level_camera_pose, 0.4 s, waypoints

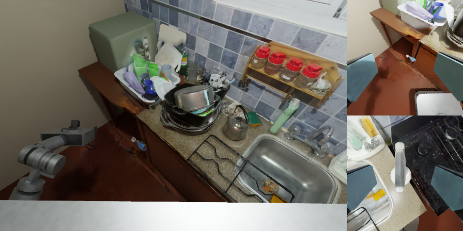R 779 619 39, 48 88 7, 23 -5 -97, 82. L -391 597 414, 1 66 75, 100 1 -2, 82. Base. Camera 1020, 0 77 64, 100 0 0
R695655260548588507523495403082 L402649354501566575600501498082 B500500500

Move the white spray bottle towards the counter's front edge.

R693649260544589504525491404082
